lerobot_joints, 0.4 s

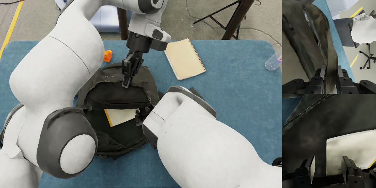R joints 44 18 -17 -140 157 155 -10, 470 -18 54, 58 42 -70, -41 89 20, 36. L joints -6 55 -36 -48 20 47 39, 508 36 265, -70 30 -65, -56 35 76, 12. Camera 210 -9 852, 39 0 -92, 0 -100 0
{"right_j1.pos": 44.2, "right_j2.pos": 17.9, "right_j3.pos": -17.2, "right_j4.pos": -140.3, "right_j5.pos": 157.1, "right_j6.pos": 154.7, "right_j7.pos": -9.7, "right_grip.pos": 42, "left_j1.pos": -5.8, "left_j2.pos": 54.6, "left_j3.pos": -36.1, "left_j4.pos": -48.4, "left_j5.pos": 19.5, "left_j6.pos": 47.4, "left_j7.pos": 38.8, "left_grip.pos": 14}

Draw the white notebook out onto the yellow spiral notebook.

{"right_j1.pos": 46.0, "right_j2.pos": 22.2, "right_j3.pos": -17.5, "right_j4.pos": -136.3, "right_j5.pos": 158.3, "right_j6.pos": 155.4, "right_j7.pos": -7.5, "right_grip.pos": 43, "left_j1.pos": -5.9, "left_j2.pos": 54.6, "left_j3.pos": -36.1, "left_j4.pos": -48.3, "left_j5.pos": 19.5, "left_j6.pos": 47.4, "left_j7.pos": 38.8, "left_grip.pos": 0}
